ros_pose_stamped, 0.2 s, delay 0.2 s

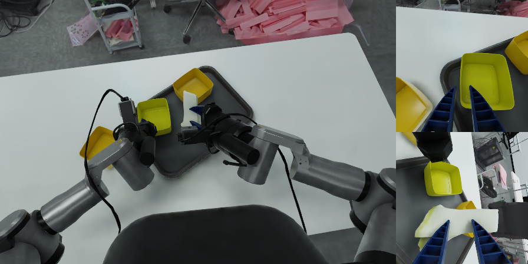R 467 -42 179, 64 49 -59, 70 -4 72, 37. L 498 143 99, 72 5 -70, 15 -99 7, 22. Camera 120 -21 904, 38 -4 -93, -9 -100 0
right_pose: {position: {x: 0.4675, y: -0.0423, z: 0.1793}, orientation: {x: 0.574, y: 0.684, z: 0.439, w: 0.100}}
right_gripper: {position: 0.0366}
left_pose: {position: {x: 0.4981, y: 0.1428, z: 0.0989}, orientation: {x: 0.917, y: 0.083, z: 0.390, w: 0.005}}
left_gripper: {position: 0.0220}

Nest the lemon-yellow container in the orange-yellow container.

right_pose: {position: {x: 0.4675, y: -0.0425, z: 0.1792}, orientation: {x: 0.574, y: 0.684, z: 0.438, w: 0.100}}
right_gripper: {position: 0.0309}
left_pose: {position: {x: 0.5034, y: 0.1444, z: 0.0830}, orientation: {x: 0.917, y: 0.083, z: 0.389, w: 0.005}}
left_gripper: {position: 0.0233}
